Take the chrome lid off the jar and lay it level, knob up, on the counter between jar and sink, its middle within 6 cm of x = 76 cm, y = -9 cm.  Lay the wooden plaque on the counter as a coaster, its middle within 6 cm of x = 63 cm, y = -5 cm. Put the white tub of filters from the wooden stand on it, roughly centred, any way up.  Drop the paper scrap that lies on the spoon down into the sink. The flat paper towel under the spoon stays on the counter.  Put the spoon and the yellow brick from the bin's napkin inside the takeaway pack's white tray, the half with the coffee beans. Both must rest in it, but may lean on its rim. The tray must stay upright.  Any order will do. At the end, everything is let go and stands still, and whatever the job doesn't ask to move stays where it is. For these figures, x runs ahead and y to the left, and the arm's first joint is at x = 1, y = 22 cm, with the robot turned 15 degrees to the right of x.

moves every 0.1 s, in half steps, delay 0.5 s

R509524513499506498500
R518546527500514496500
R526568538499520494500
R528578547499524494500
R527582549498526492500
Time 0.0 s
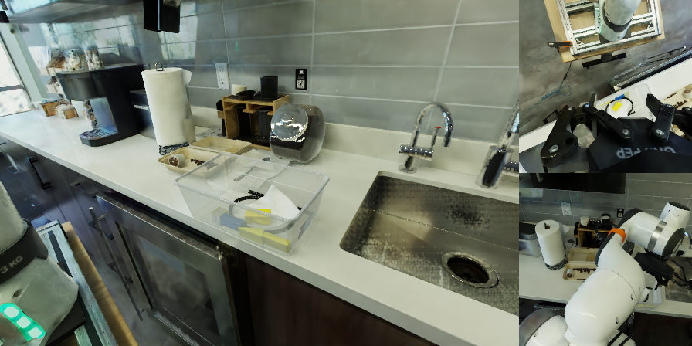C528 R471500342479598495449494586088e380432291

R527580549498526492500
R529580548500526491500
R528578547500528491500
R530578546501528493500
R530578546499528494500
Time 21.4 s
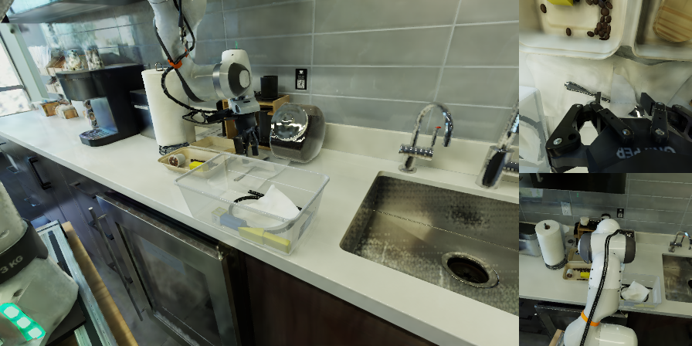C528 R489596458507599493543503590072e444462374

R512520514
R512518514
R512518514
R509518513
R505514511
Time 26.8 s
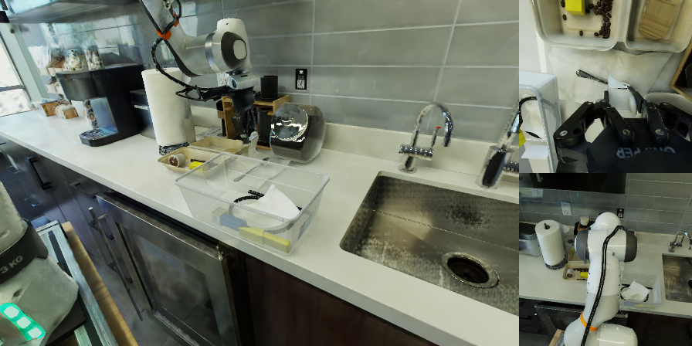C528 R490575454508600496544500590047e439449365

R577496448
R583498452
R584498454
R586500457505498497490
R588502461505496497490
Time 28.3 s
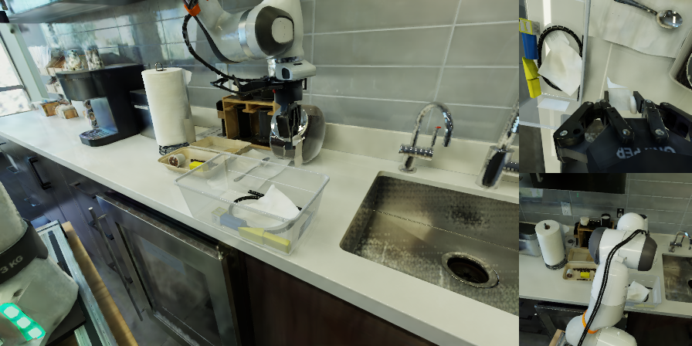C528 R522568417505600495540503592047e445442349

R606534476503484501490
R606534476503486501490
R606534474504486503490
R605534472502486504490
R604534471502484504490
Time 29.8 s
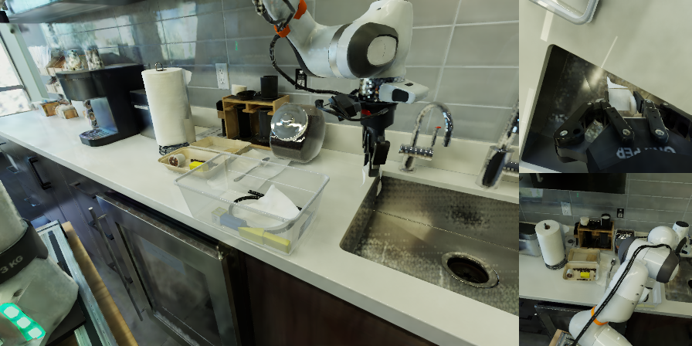C528 R568578393502600498513502599047e469462345

R547524499503494501490
R546522497
R543522496
R540522496504498500490
R538522495504496500490
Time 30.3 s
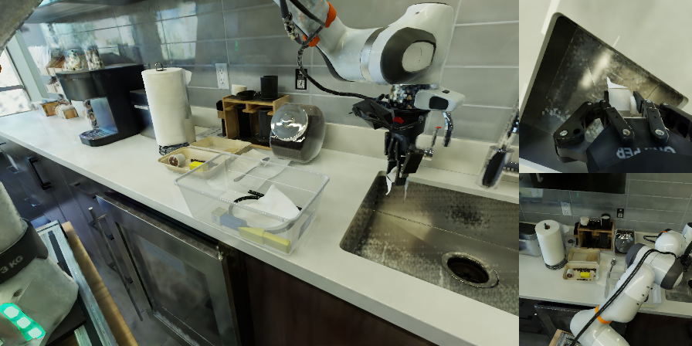C528 R580581387500600498506502600047e476472343

R536522496
R535522494
R530520496
R524520499
R520518504
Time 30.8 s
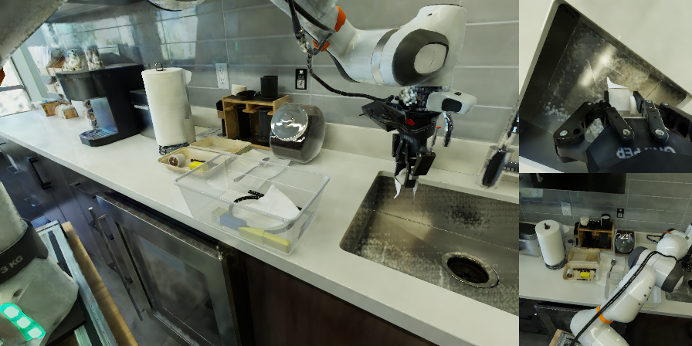C528 R584582386500600499504501600047e479478343

R517518503
R515514504
R514506502
R512498501
R508492503
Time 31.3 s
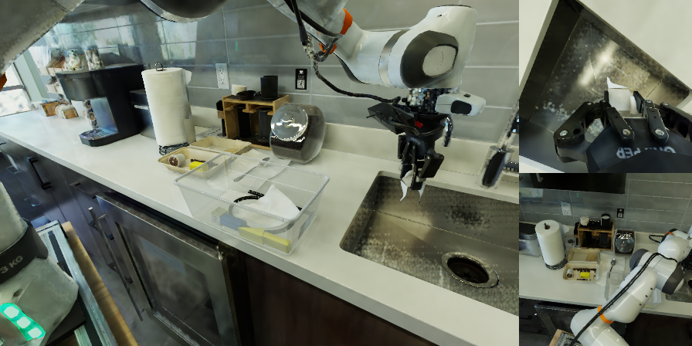C528 R587583385500600499502501600047e480481342

R503492501
R498496501
hold
R495502498
R495502498
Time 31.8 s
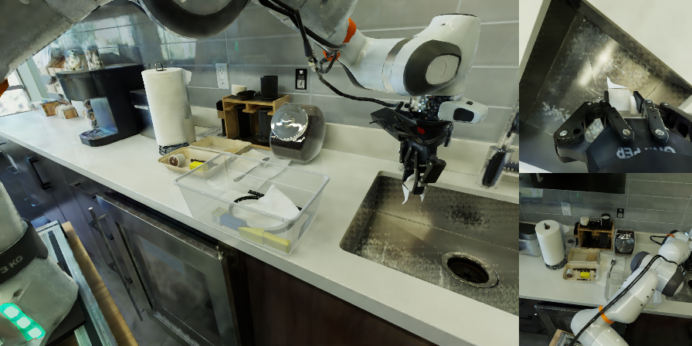C528 R589586385500600500503500600047e481485342

R495502498
R495502498
R495500498
R497500499
hold
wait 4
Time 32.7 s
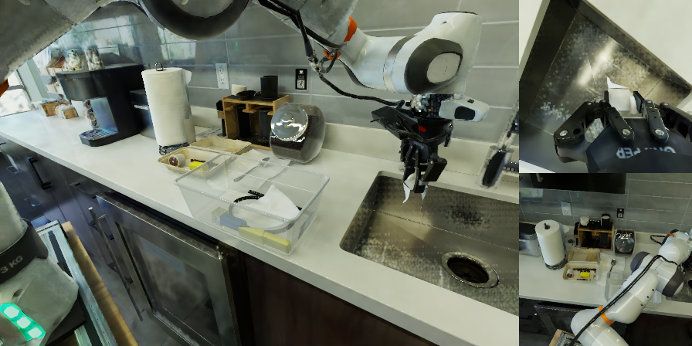C528 R589585385500600501503499600047e482486342

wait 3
R499496498497500499522
R499496498498500501522
R499496498498500501522
R500496496498500501516
R475486508498494501506
R451476522498490501500
R451476522498490501500
R439478530499484498500
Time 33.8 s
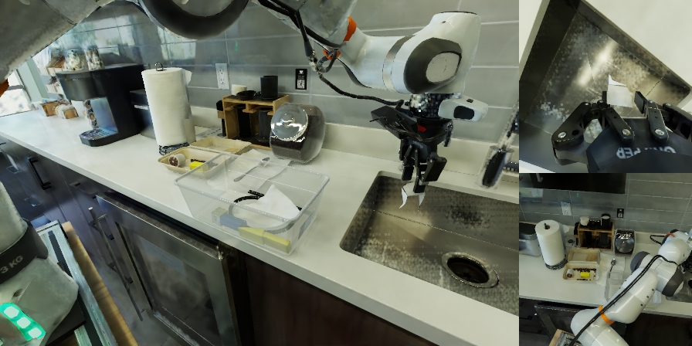C528 R589585386500600501502499600058e481485342

R434484533500478496500
R424492536500474496495
R415494540503472496495
R411494542503470496494
R411490540503470496500
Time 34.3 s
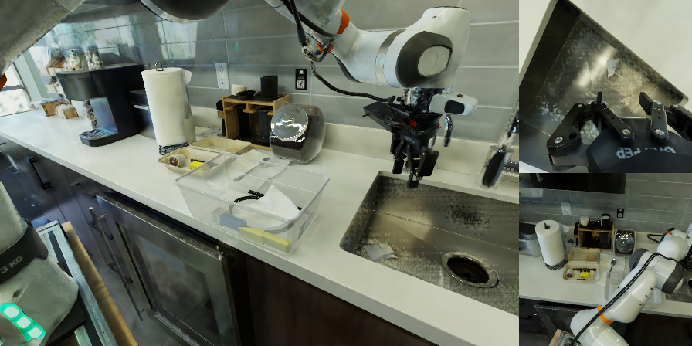C528 R584582388498600500499500600068e479480343

R412490539503468496500
R413488541502468495500
R416488542502468495500
R417488544502470495500
R417488544503470496493
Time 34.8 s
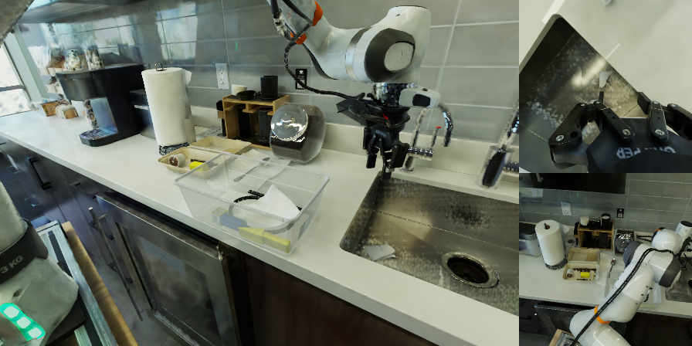C528 R570581396498600499483500599062e473468345

R419488545504470496493
R422486546504468494493
R424486545504468494500
R423486547504468494500
R423486547504470496500
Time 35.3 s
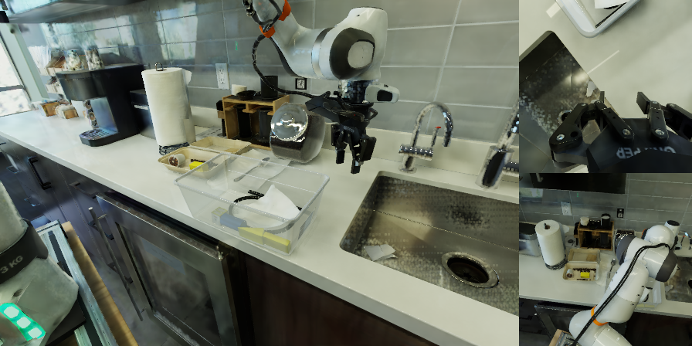C528 R553580404497600498465501594060e467459346

R426488548504470496495
R427488550504472496495
R431488555505474493495
R433490558505474493500
R433492563506478495500
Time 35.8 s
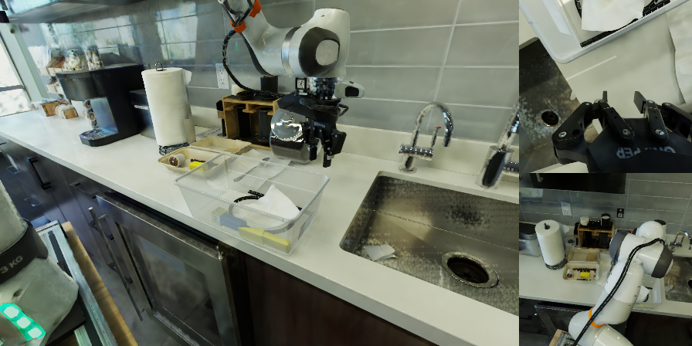C528 R537578412497600498448500586052e460452347

R435494566506480495500
R441496570506484495500
R445498572504488496500
R447500578504492496500
R450502583504496496500
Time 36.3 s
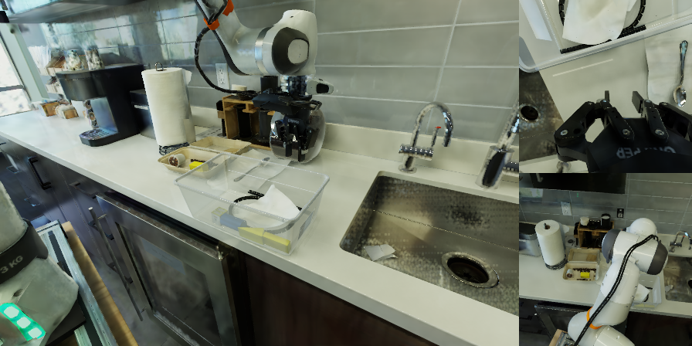C528 R521578420498600498435500576046e455448348

R452506587504500496500
R453510589504502496500
R460514589504502496500
R467516586504502496500
R479516580507502496500
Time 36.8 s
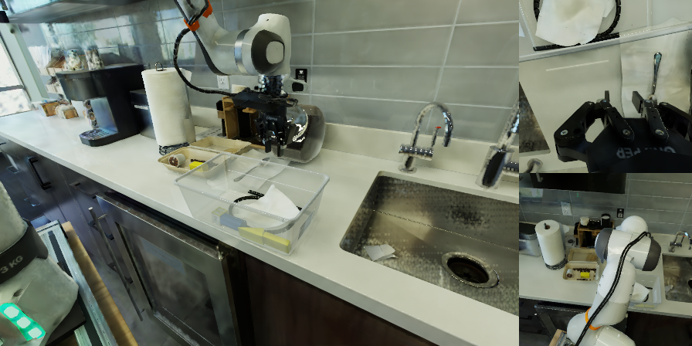C528 R507578430498600498428500569046e450447352

R494514564505504497500
R500512558505504497500
R504512556505504497500
R503510555505504497500
R502510553505504497500
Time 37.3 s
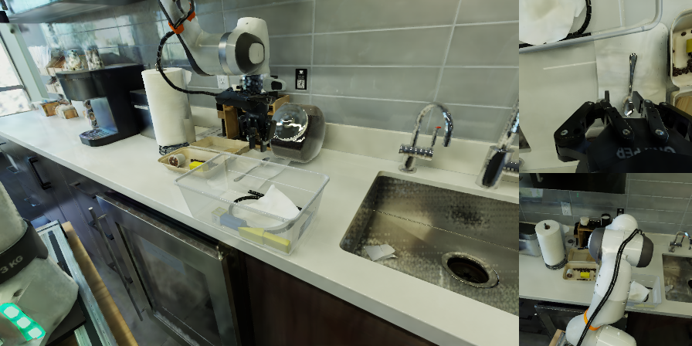C528 R495578441499600497427501568046e447447356

R501510551505504497500
R500510549505502497500
R502510548
R502510548
R506508544505504497500
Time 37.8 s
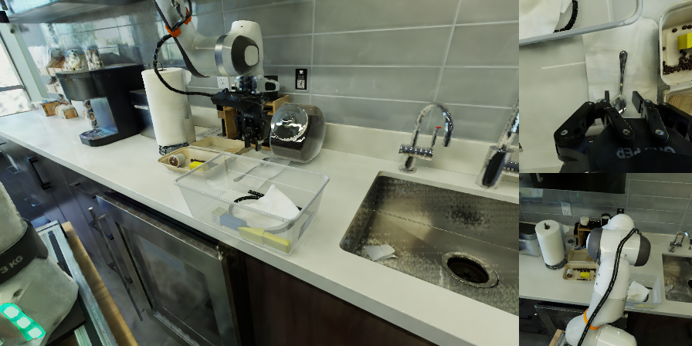C528 R492579446499600498427501568046e446449359

R509508540504504498500
R512508537504504498500
R513508534
R514508533
R513506531
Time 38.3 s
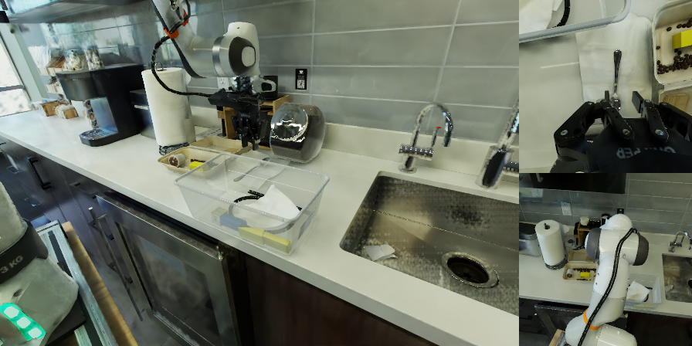C528 R490580449499600498427501568046e446449360

R510506529
R506504521
R504502512
R502500504
hold
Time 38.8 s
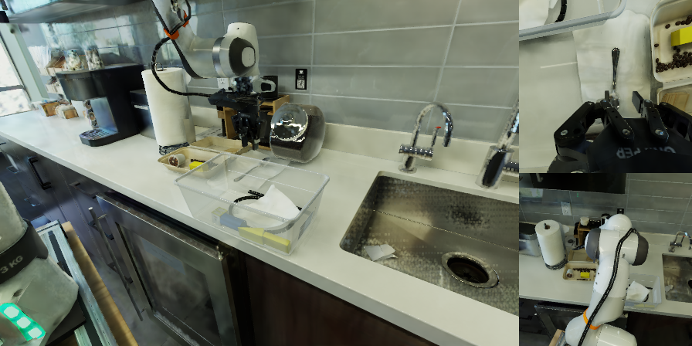C528 R490580450500600498427501569046e446450361

R498496496
R497496495
R497498495
R497498495
R497498495
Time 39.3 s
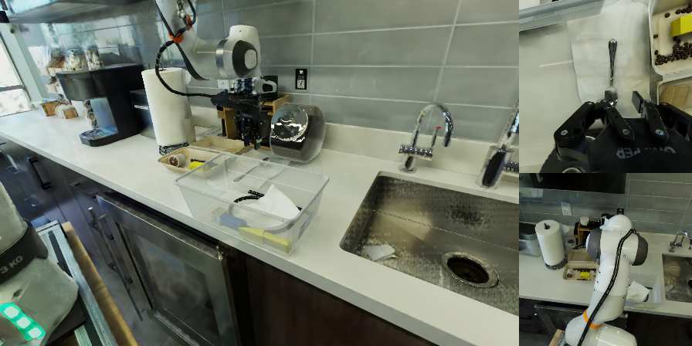C528 R491581454500600500428500569046e448453363

R497498495
R497498495
R497498495
R497498495
R497498495
R498496496
R500496496
R500496496
R500496496
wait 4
R508524498500500500492
R515546499500500500492
R520568499502500499491
R522580504
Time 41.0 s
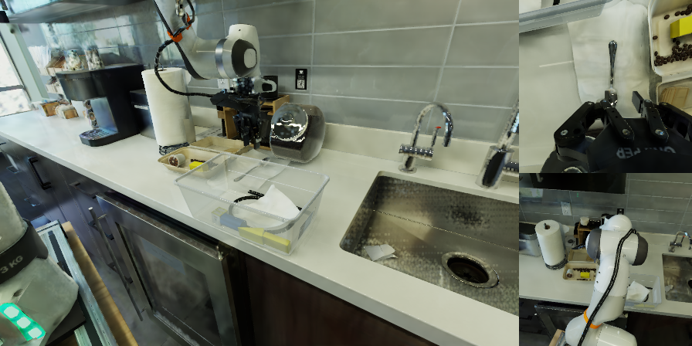C528 R491581453500600499428500569046e447452363

R520572513
R517566516
R514556520506498499500
R513550522505498497500
R514544524505498497500
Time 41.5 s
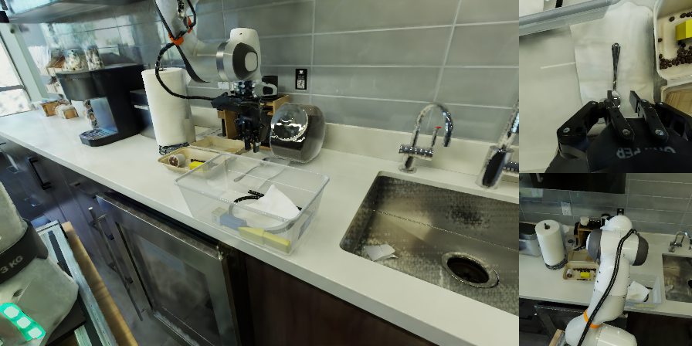C528 R491584451500600498428501569035e448453363

R516540523505500497500
R515538521505500497500
R513536521505500497500
R512536519507500496500
R512534519507500496500
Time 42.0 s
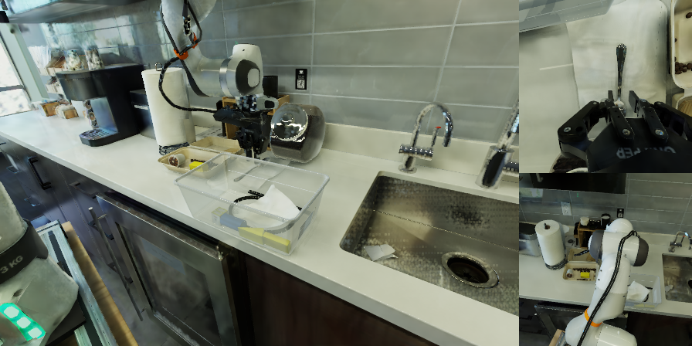C528 R491593449499600497428501569034e450457365

R512530519505500497500
R511526517505500497500
R512522519505500497500
R513518521504500496500
R513518521504500496500
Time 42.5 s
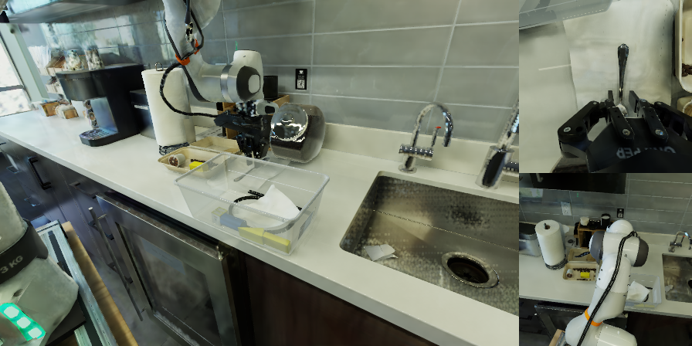C528 R491597449498600497428501569034e451459366

R513518521504500496500
R509518518
R507514514
R504508512
R504502507
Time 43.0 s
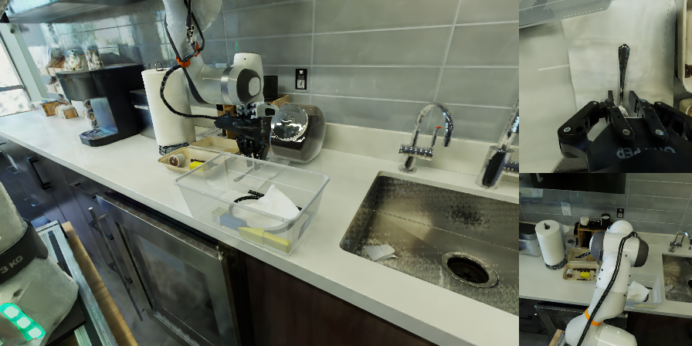C528 R491598449498600498428500569034e452460366

R502498504
R502496499
R500496496
R497498495
R497498495
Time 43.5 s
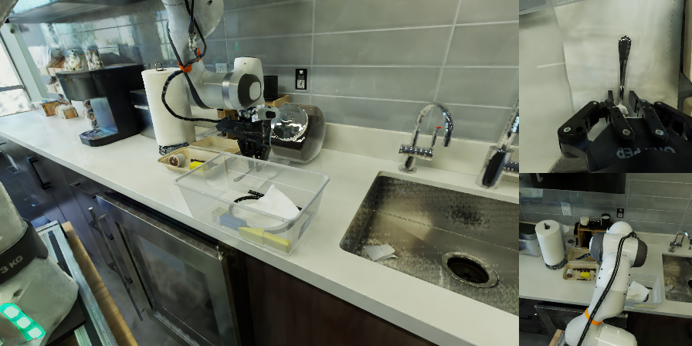C528 R493600451500600499428500569034e452462368

R497498495
R497498495
R497498495
R497498495
R497498495
R497498495
R497498495
R497498495
R498496496
R499496498
R499496498
R499496498
R499494498500500500466
R499494498501500502466
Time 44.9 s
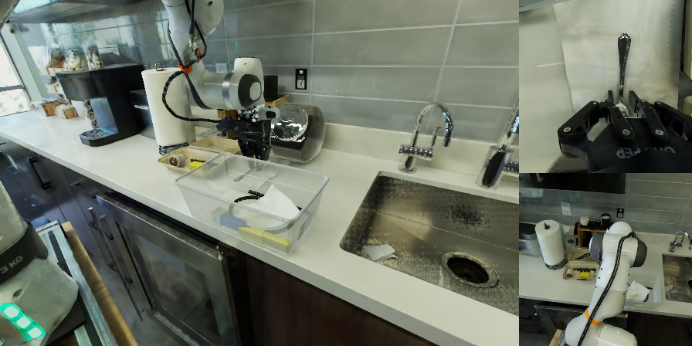C528 R493601452500600500428500569034e452463368

R499494498501500502469
R499496498501500502478
R486458507501506502487
R472420516501510502493
R457412521501526502494
R446418522499538503494
R440444519499548503494
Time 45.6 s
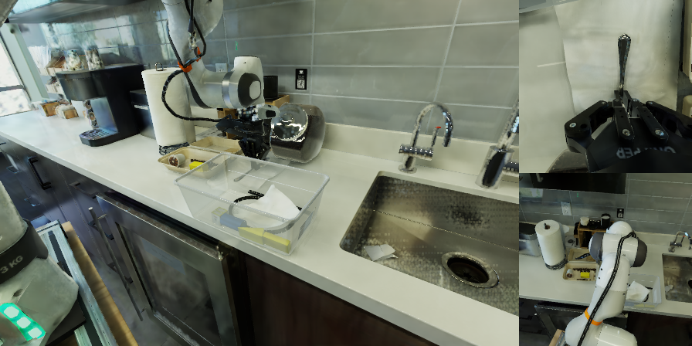C528 R493600451501600500428501569009e451462368

R440468514500552504494
R447486511499554503494
R453492508499556503494
R456492511499556503494
R457490513501556502494
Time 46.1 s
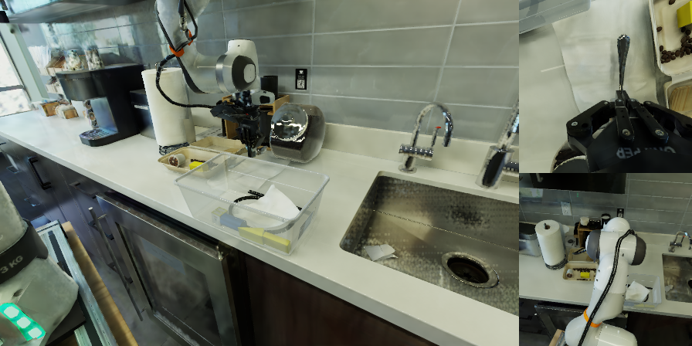C528 R489588455501600500437501578006e448456366

R455488513501556502494
R453488514501556502494
R452488515502556504494
R450488516502556504494
R446490518501556502494
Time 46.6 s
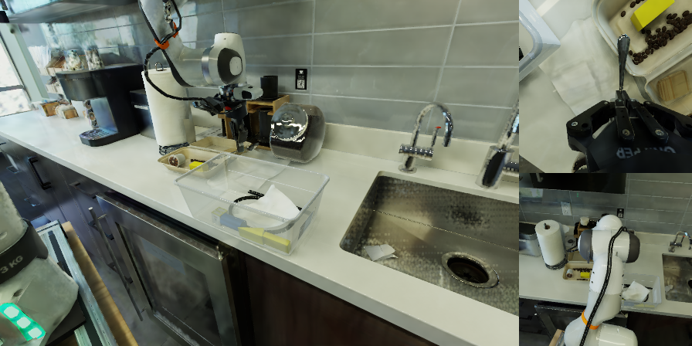C528 R480585457501600500467501594006e441452367

R445492519501556502494
R437494522501556502494
R431498523502556504494
R422504528502552504494
R417508530501550502494
